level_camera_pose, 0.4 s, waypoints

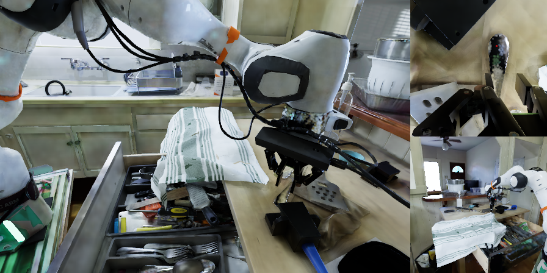R 220 334 401, 3 100 5, -76 -1 65, 34. Camera 370, 2 45 89, 100 -4 0
R555584350503600505424499565034

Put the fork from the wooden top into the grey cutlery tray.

R556592350504600505422500563034
